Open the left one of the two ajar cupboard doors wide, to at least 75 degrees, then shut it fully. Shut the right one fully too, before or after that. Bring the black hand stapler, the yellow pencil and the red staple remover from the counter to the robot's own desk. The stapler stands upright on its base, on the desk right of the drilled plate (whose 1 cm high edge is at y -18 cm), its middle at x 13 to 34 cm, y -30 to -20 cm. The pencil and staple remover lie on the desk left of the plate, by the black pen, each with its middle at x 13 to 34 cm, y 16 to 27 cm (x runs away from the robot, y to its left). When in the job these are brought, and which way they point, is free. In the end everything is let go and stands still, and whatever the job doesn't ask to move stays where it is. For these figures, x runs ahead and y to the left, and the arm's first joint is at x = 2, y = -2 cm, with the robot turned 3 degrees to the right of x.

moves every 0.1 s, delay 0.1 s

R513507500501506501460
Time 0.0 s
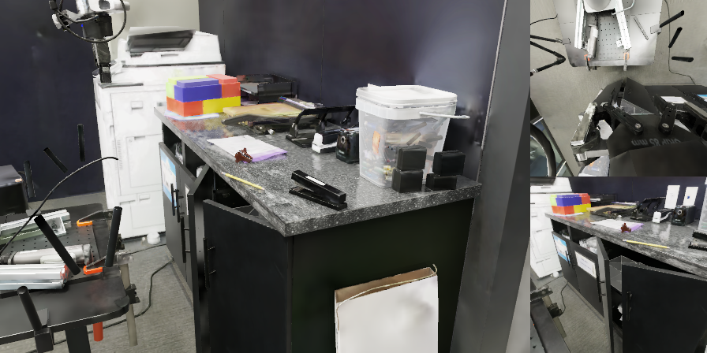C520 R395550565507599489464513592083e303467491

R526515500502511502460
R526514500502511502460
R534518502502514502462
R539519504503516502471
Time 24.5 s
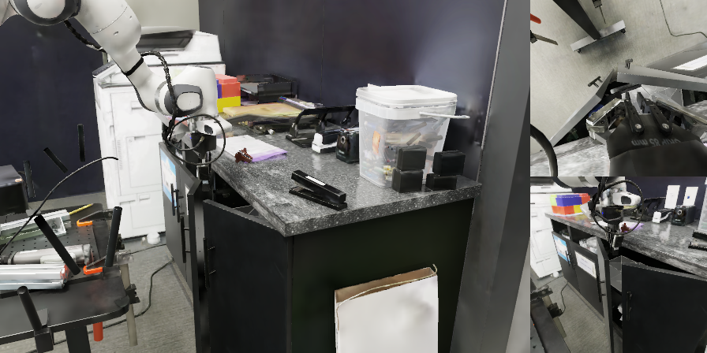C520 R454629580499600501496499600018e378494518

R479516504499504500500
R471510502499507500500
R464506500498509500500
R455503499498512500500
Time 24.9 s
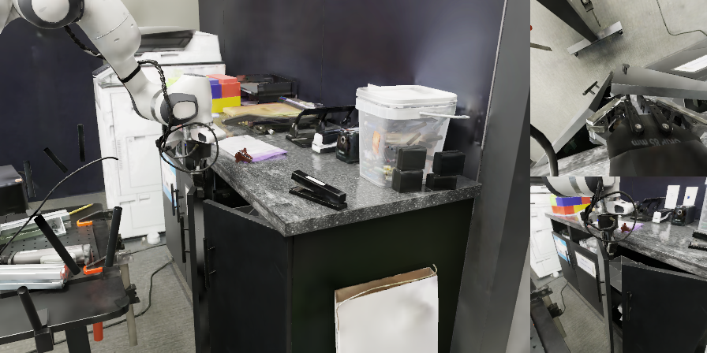C520 R449633582500600502501498600018e379495520

R447501500498514500500
R456500499498511501500
R454500501498511501500
R453500503498513501500
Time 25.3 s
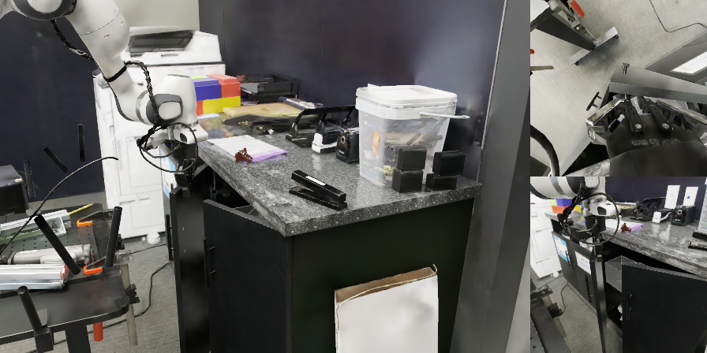C520 R437634584500600501514499599018e373491522

R457501503499513501500
R453501507499515501500
R451501510499516501500
R454501510499515501500
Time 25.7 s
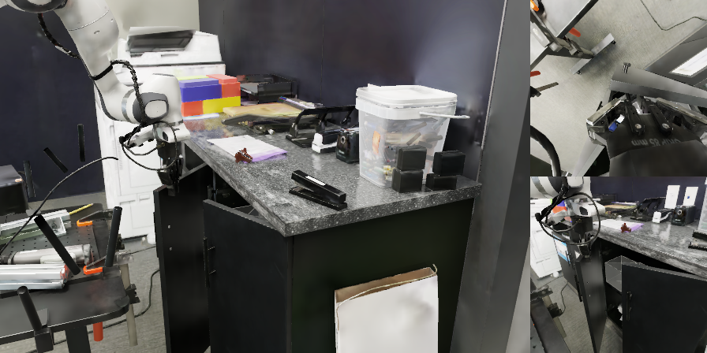C520 R427634587501600501525499597018e369488524

R452501514499516501500
R452501517499516501500
R457501517499515501500
R459501519499515502500
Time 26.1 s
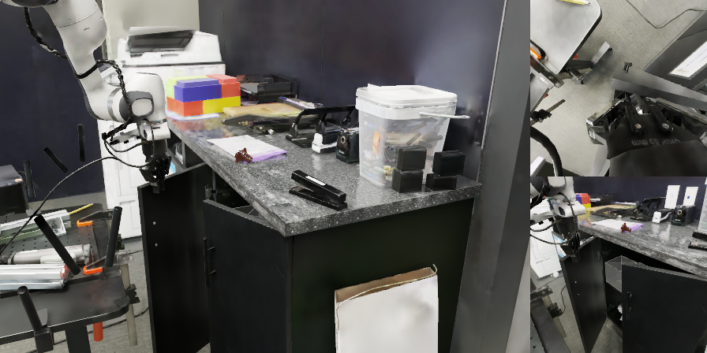C520 R414634593501600501541499591018e363486528

R463501520499515502500
R467501518500514501500
R472501515499512501500
R477501512499510501500
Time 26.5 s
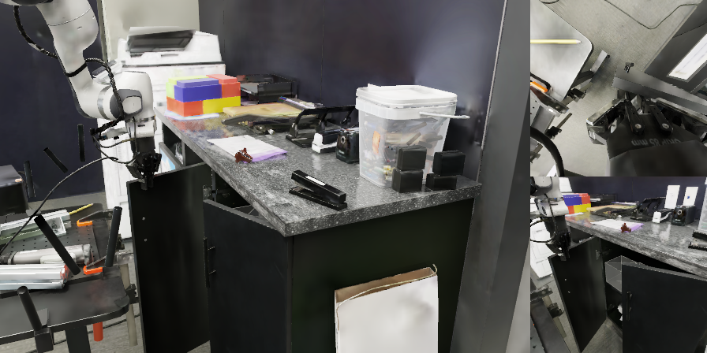C520 R405633600501600501552499585018e359485531

R481502510499508501500
R485502508499507501500
R487502507499506501500
R489502507499505501500
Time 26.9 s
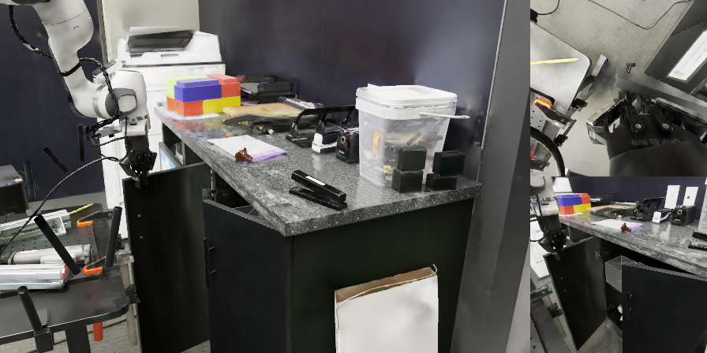C520 R401633603501600501557499582018e357485533

R489502507499505501500
R489502508499505501500
R490502508499505502500
R492502507499503502500
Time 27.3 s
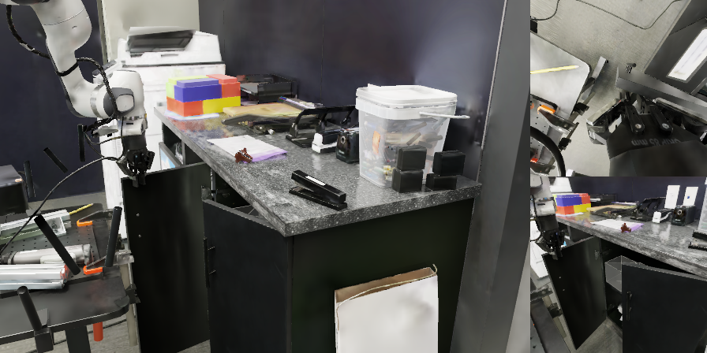C520 R399633605501600501560499580018e356485533

R494502505
R496502503
R496503502
R496503502
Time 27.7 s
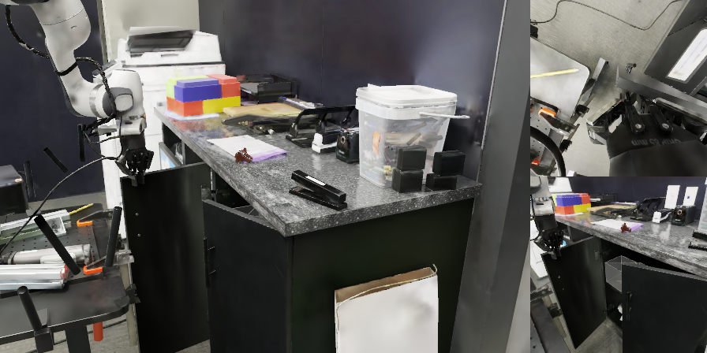C520 R398633606501600501561499579018e356485534

R496503502
R497503501
R498503500
R500503500
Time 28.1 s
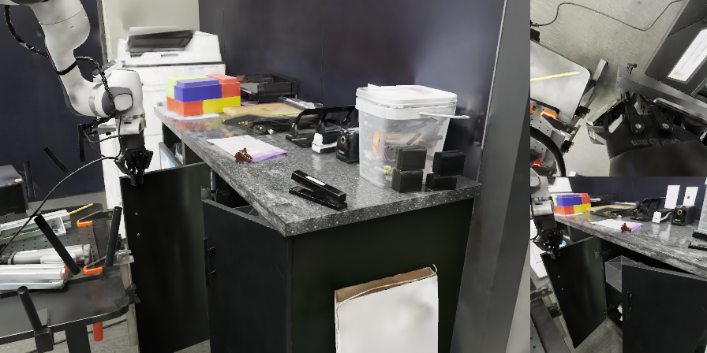C520 R397633606500600501562500578018e355485534

R501503499
R501503499
R501502499
hold
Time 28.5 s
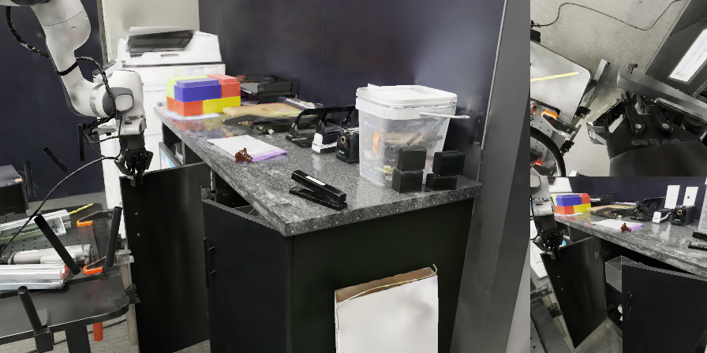C520 R397634606499600500562500578018e355486535

hold
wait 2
R504480499
R507462498
R504453512500499499500
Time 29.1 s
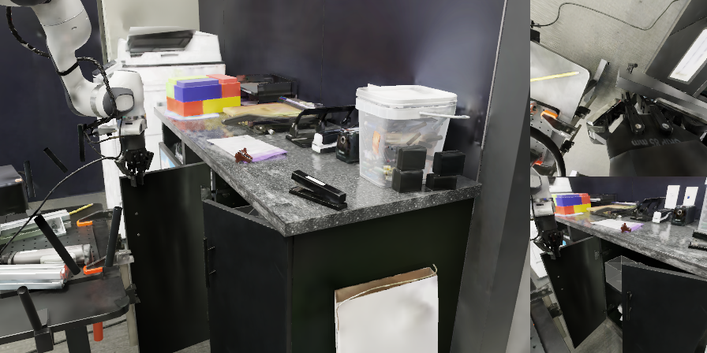C520 R397632607499600499563501578018e355485534

R498449526501497499500
R490463537501495500500
R483478545501494500500
R482492542500495501500
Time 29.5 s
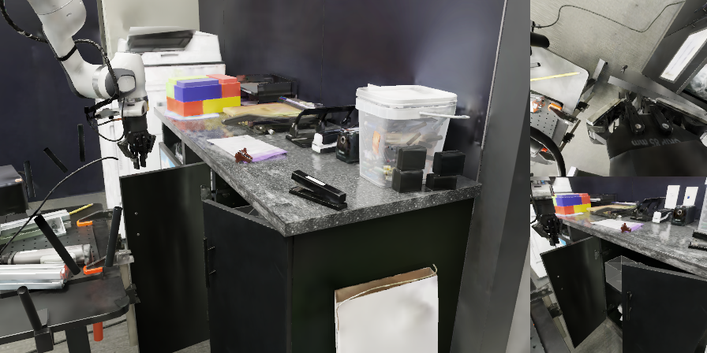C520 R398621614501600500561499579018e352483533

R487511539500495501500
R493527537500495501500
R498527526500496500500
R505536516500496500500
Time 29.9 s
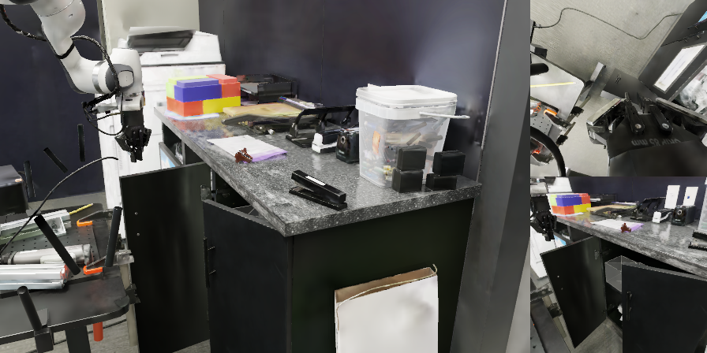C520 R393621625500600500556500583018e352486537

R510541508500495499500
R511533505501496499500
R515527498502495498500
R518520493502494498500
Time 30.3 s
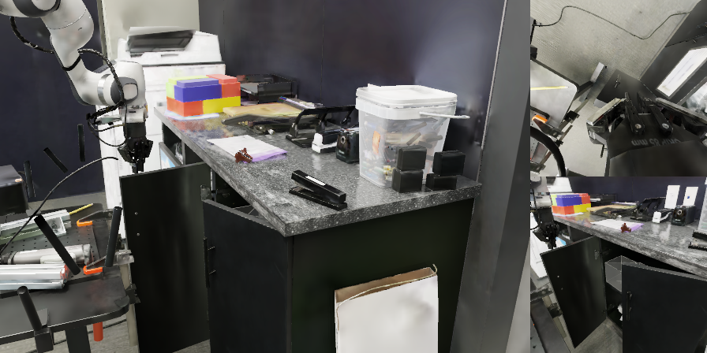C520 R393631626498600498555502584018e355492542

R521512486503494498500
R522506481503494498500
R522502475503494498500
R521501471503493498500
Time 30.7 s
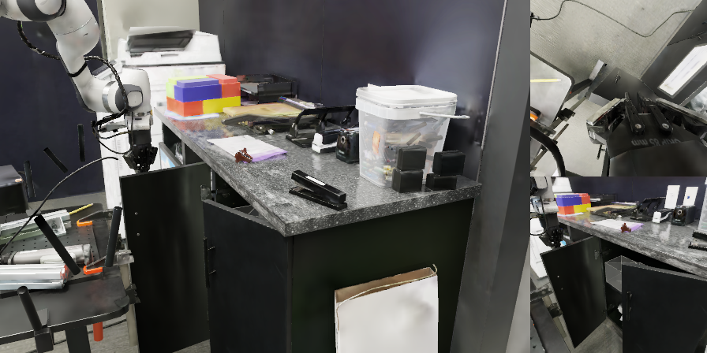C520 R399635622498600498552502585018e358494542

R524500464503490498500
R528498459503487498500
R532497457505483498500
R533497457507479498500
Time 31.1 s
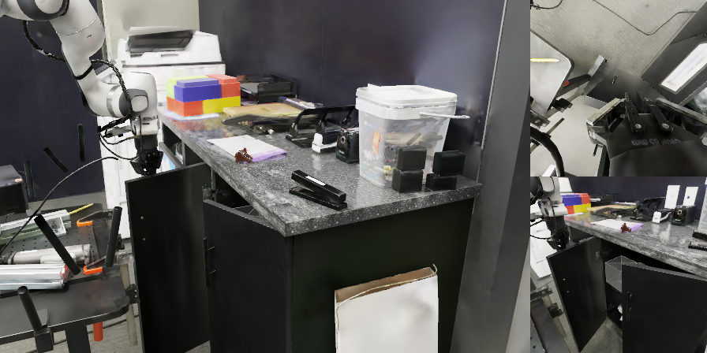C520 R405637615498600499546501589018e361493539

R533498461510478496500
R531499465511478494500
R529499470512479491500
R526501473513479490500
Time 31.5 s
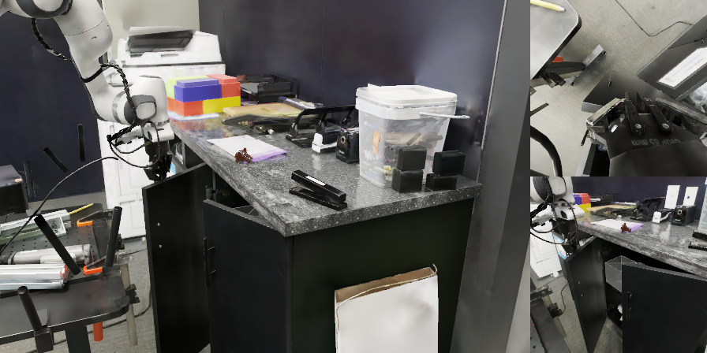C520 R417637605501600507529493595018e367492532

R524502476513480489500
R523504476512481488500
R524505478511481487500
R525507480511481487500
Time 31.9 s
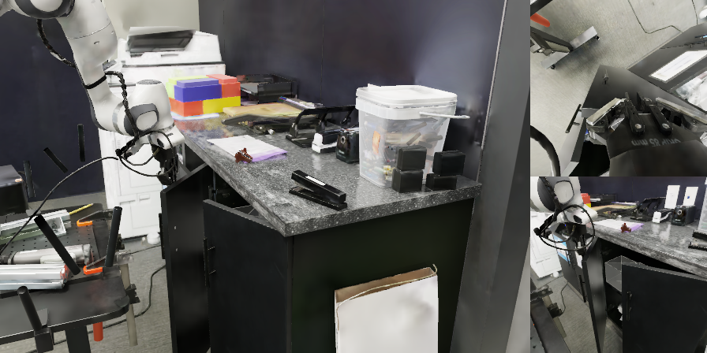C520 R428636599510598520511479597017e371491526

R524509483510482486500
R524510486508484486500
R523512488507485486500
R522513490505486485500
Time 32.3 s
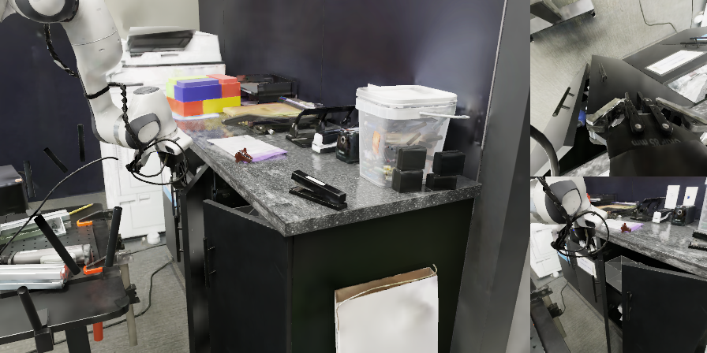C520 R437636595520593530493471595017e376494522

R523509495506486485500
R524504500505486484500
R524501504505487485500
R524499505504488485500
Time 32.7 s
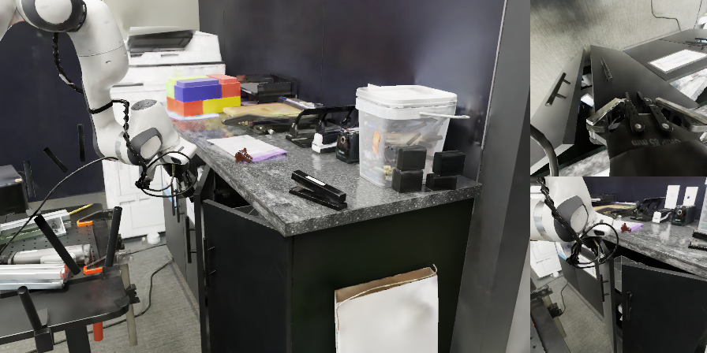C520 R444640591528589535479470593017e379498524

R524499507503489486500
R523499507503489486500
R523499508502490486500
R522499508503490486500
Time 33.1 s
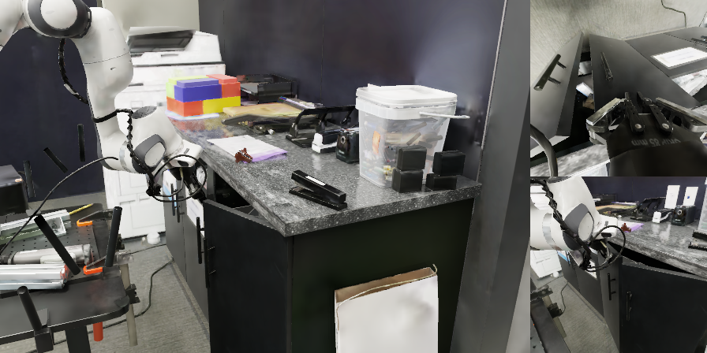C520 R451640591535585539468472591017e381502527

R523500508503492488500
R523500509504494490500
R524500509504496491500
R524499510504497492500
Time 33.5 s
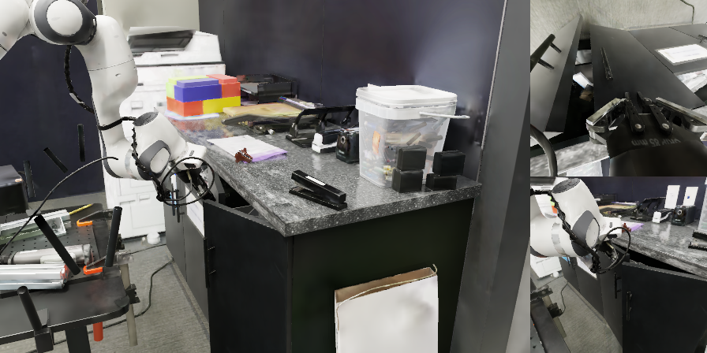C520 R458641592542581541461475588017e382507530

R518499508503497494500
R515499508503497495500
R513498508503498495500
R510498507503498496500
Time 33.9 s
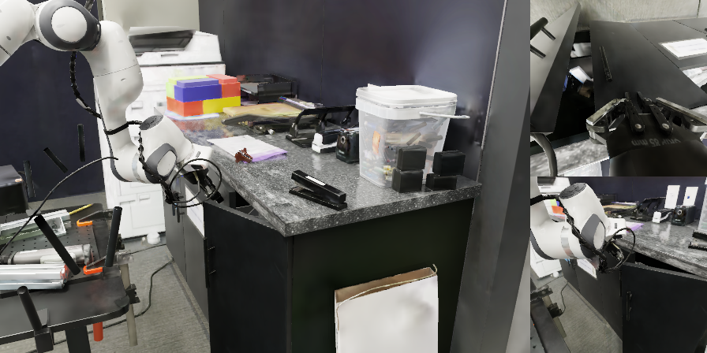C520 R463641594544579542460476588017e384510531

R509498506502498497500e508507494
R509498506502498497500e508507493
R508498505502498498500
R509498505502498498500
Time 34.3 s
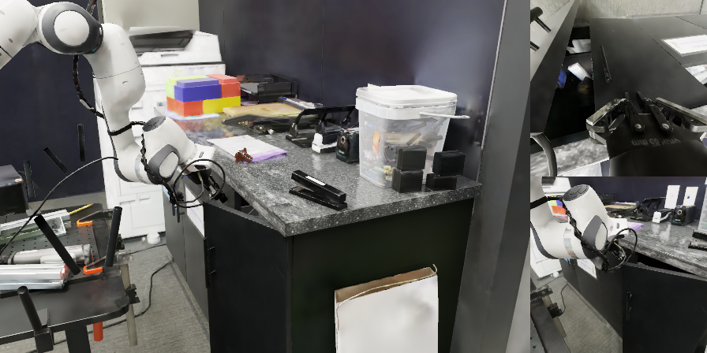C520 R466641595545578543459476588018e385512530

R509498505
R509498505
R506499504
R503499504
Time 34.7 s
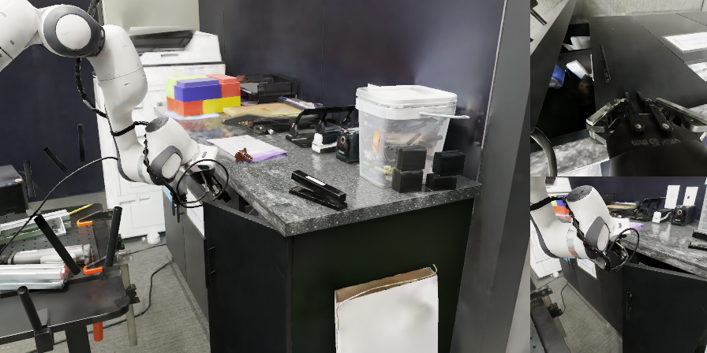C520 R468641595546578543459476588018e386513530

R501499503
R501499503
R501499503
R501499503
R501498502
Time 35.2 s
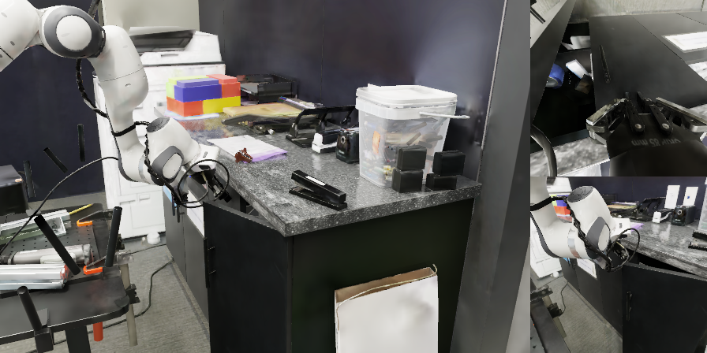C520 R468641596546578544458476587018e386513529

R501498502
R501498502
R501498502
R504498503
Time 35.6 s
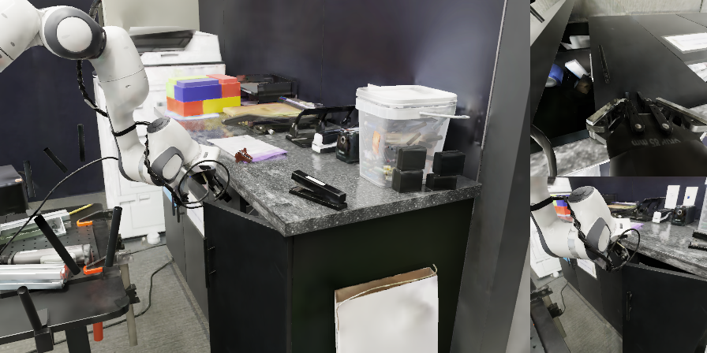C520 R468641596545577544458475587018e387513528

R507498504
R510498505
R512498506
R515497507
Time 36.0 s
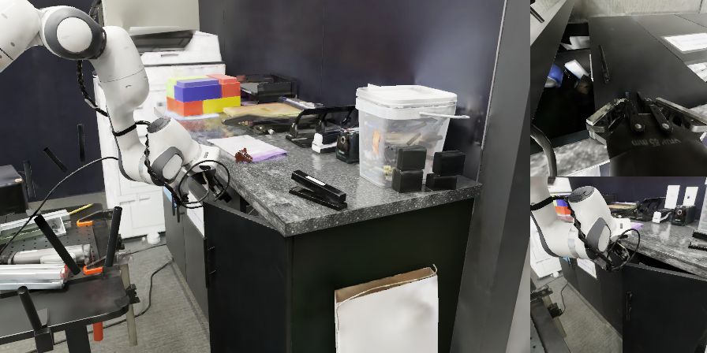C520 R468641596545578544458475587018e387513528

R518497508
R521496509
R500500500500500500500
R500500500
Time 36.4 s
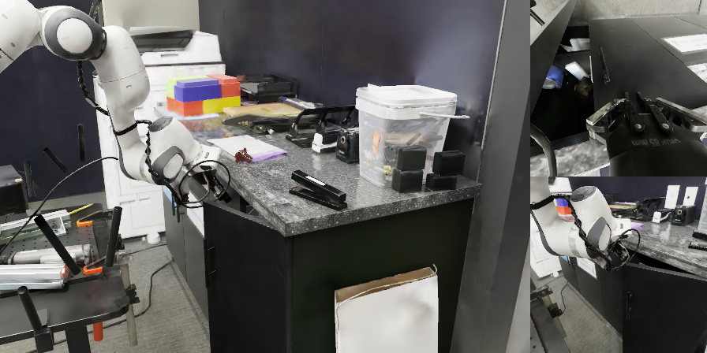C520 R468642596544579543458475587018e387513527

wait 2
R487496493497500502500
R474492486494499504500
R470491483493499505500
R459486477490499507500
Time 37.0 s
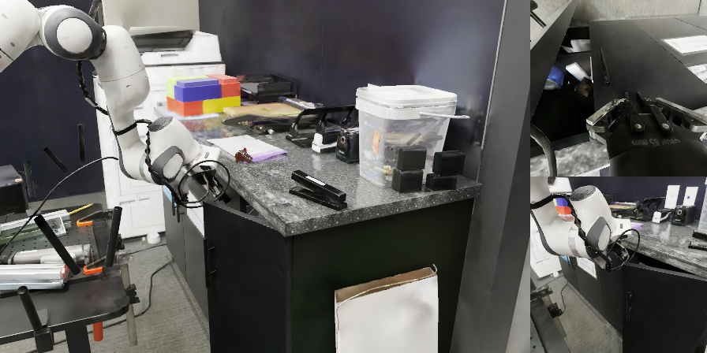C520 R466642596542580542459476588018e386511527

R452482471488499508500
R446479467487499509500
R454481470489499507500
R452480468489500508500
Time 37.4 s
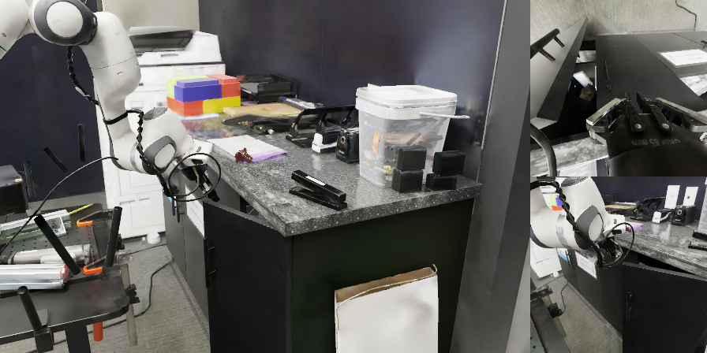C520 R457639591536586536458480589018e382503526

R450481466489500508500
R446481464488500509500
R454483470490500507500
R456482465490500508500
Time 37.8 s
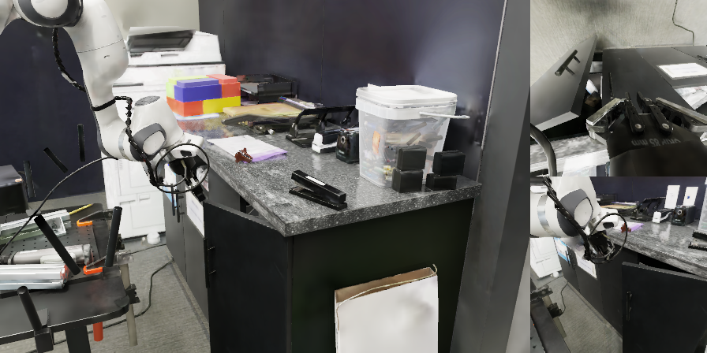C520 R447636585529591528459486590018e376494524

R458483460489500508500
R458483454487499509500
R469484447489500506500
R480486442492500503500
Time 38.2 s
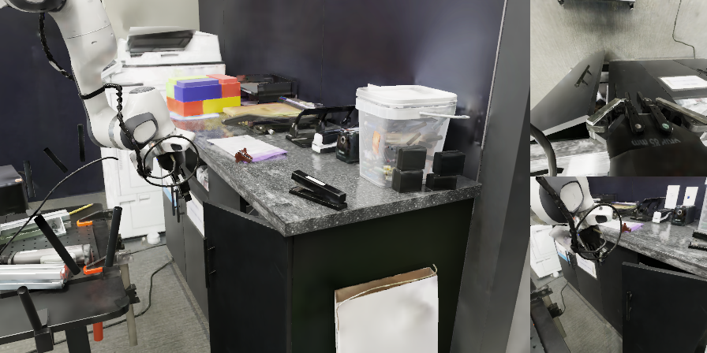C520 R439634578523595520459491591018e372488520

R488489443494500501500
R496494442495500500500
R502496443496500500500
R505497448496500499500
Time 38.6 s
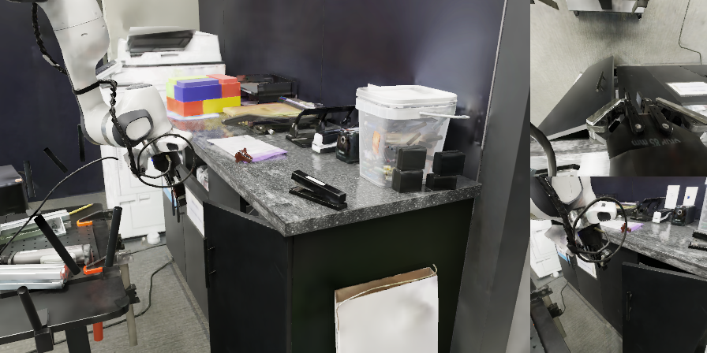C520 R439633562522597514459496591018e370484513

R509497450497500499500
R512498453497500498500
R512498457497500498500
R519502463499500496500
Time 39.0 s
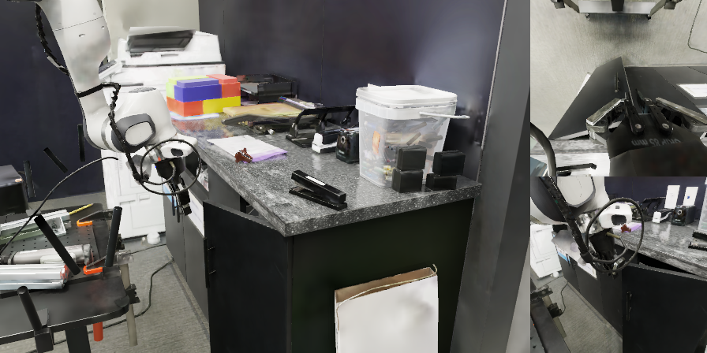C520 R445633548523597511460499592018e372484509

R526505470500500493500
R521505481501500493500
R527511490502499492500
R532514497503499491500
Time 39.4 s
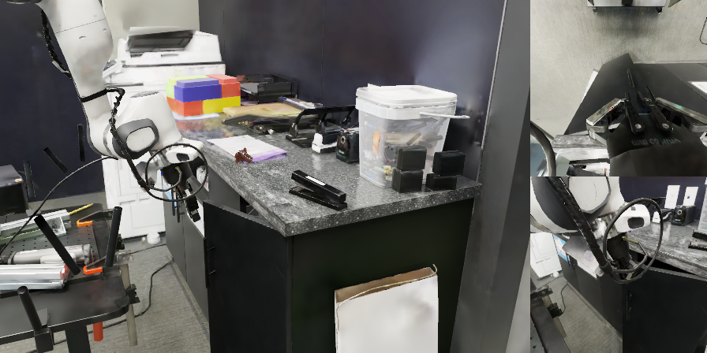C520 R453634540528595510461502592018e374486508

R525512501502499492500
R526514504502499492500
R526513507502499492500
R525512513503499492500
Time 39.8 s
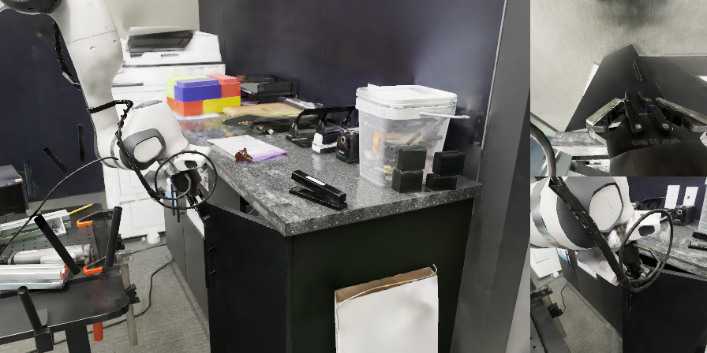C520 R461637540535593512460503592018e379491511

R524512516504500492500
R522511519505501492500
R521509520505501492500
R524506524505501491500
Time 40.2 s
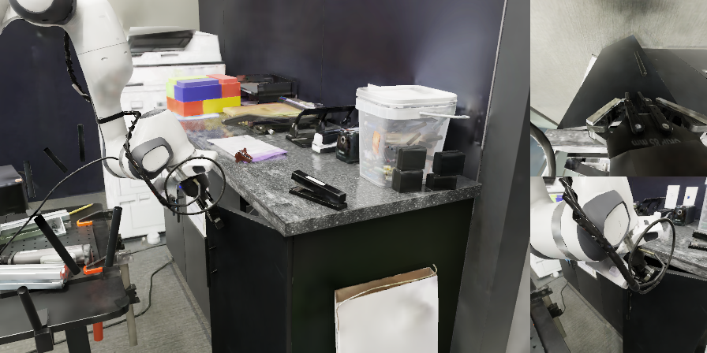C520 R468640545541590516459503591018e383497515

R526503525506501490500
R526501524506502490500
R524500522506502490500
R523500519505502491500
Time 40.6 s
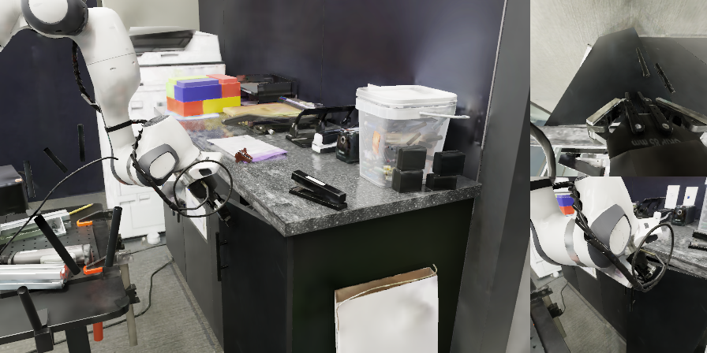C520 R475641551548586520459502591018e385503520

R521500516505501491500
R515499511504501493500
R514499509504501495500
R512498507503502496500
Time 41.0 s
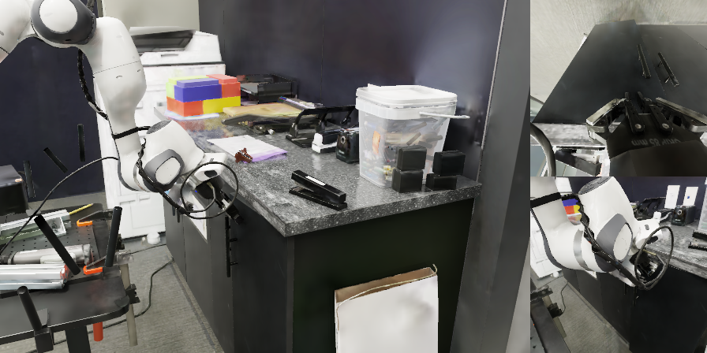C520 R480642555553582522459502591018e386508523

R510497506503502496500
R509497506503502497500
R508497506502502497500e502504501
R507497505502502498500
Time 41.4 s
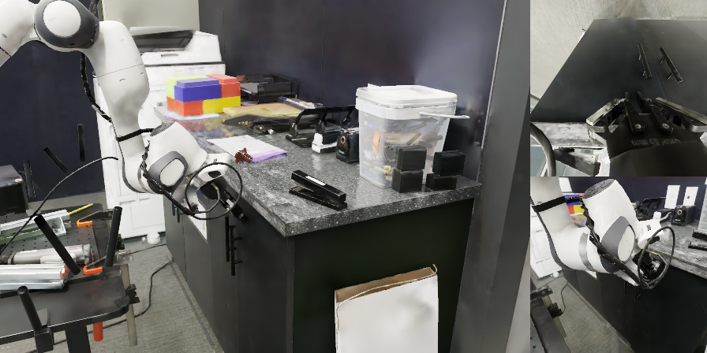C520 R483642557554581523459502591018e387510524

R506498506
R506498505
R506499502
R504500500
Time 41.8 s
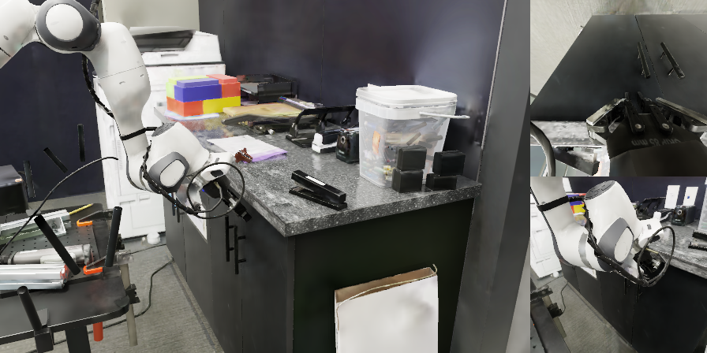C520 R485641559556580523460502591018e388511524

R503500500
R503499500
R503499500
R503499500
R503499500
R503499500
R503499500
R491487495497501502540
R479476489494501504540
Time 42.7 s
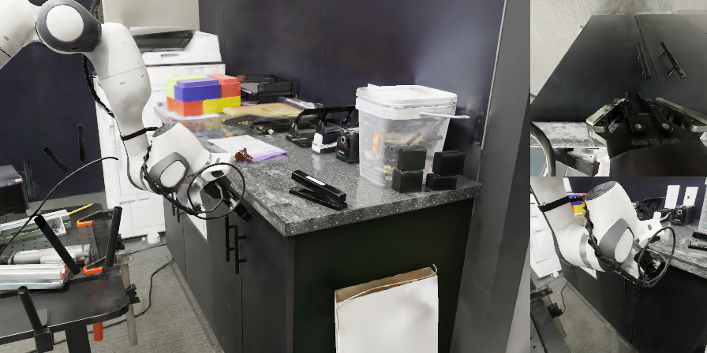C520 R485641558556580523460502592020e387509524

R464460484490501508540
R449445480486502510537
R452452482489502509529
R455453487495509509521
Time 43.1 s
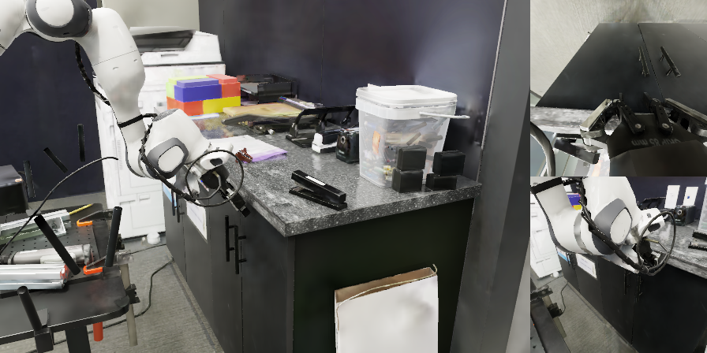C520 R482634557552584516460507591048e382503525

R460458490500515510513
R468459492503521511505
R473457498505525511500
R476456504506526510500
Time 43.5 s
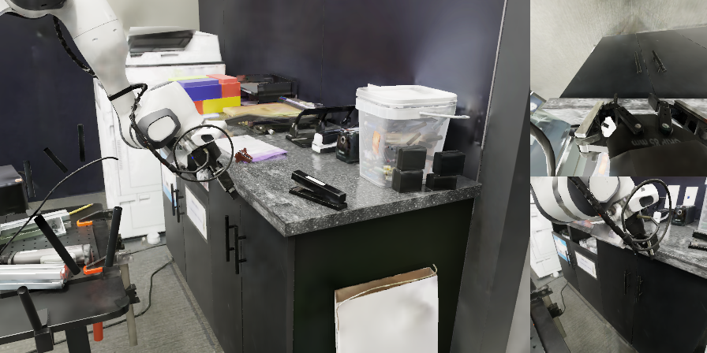C520 R475620557546589508473505596065e369490525

R479457507506527510500
R483462512507527510500
R487467515507528509500
R492474519507528509500
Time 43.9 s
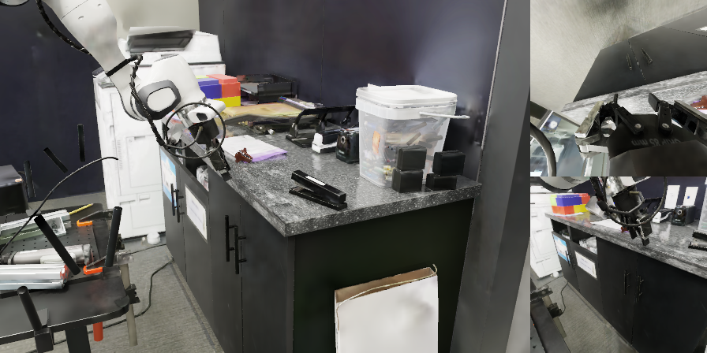C520 R472609562539592504496497600065e361484526

R495480522506528509500
R499486528506528509500
R503490531505528509500
R508496534504529508500
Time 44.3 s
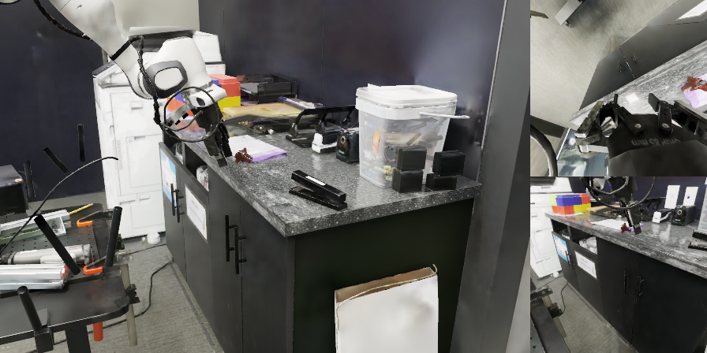C520 R471602571530595502521491597065e359484529

R511500535504529508500
R513502537504529507500
R514503537503529507500
R514502538503529508500
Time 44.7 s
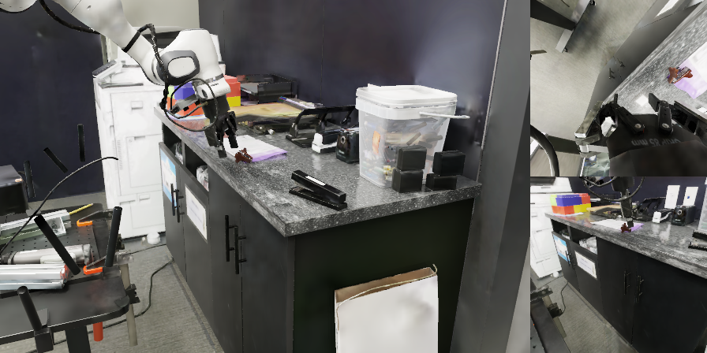C520 R473601582523597502542489590065e361488534

R515501539503529508500
R515501539503528508500
R516501537503527507500
R515502525502522505500
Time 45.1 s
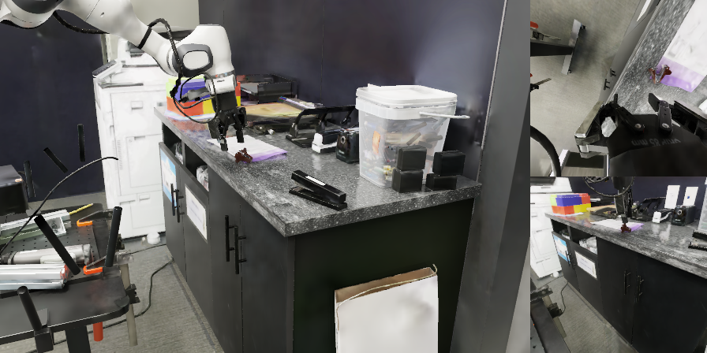C520 R475600595514599502564489576065e365497540

R514503521502520504500
R512503517501518504500
R511501516501517504500
R510500514501516504500
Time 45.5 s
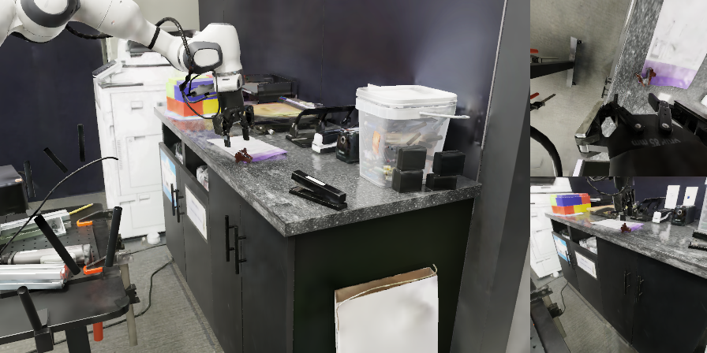C520 R477600603509600503576491564065e369505543

R508501510501513503500
R507501507500512502500
R506502506500511502500
R505501506500511502500
